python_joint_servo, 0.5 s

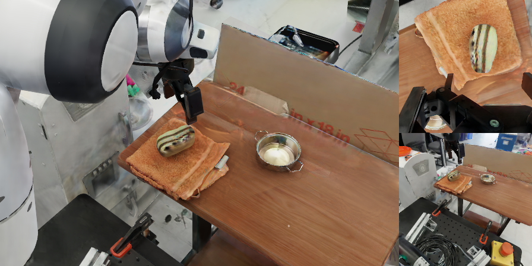R joints 3 11 18 -128 -11 141 47, 520 192 146, 4 -2 -100, 32 95 -1, 88. Camera -40 -326 890, 53 44 -73, 64 -77 0
arm.servo_j([0.046, 0.188, 0.323, -2.232, -0.192, 2.456, 0.826])
arm.gripper.move(0.088)

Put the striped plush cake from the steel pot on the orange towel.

arm.servo_j([0.031, 0.179, 0.337, -2.214, -0.130, 2.403, 0.760])
arm.gripper.move(0.089)
